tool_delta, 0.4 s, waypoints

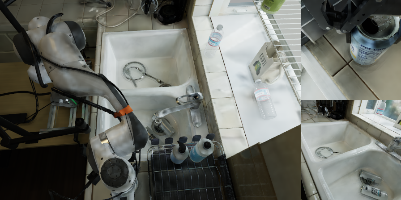R -88 846 53, 0 100 0, -62 0 -79, 66. Camera 931, 0 89 45, 100 0 0

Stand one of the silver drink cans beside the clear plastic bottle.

R498497461498499500522
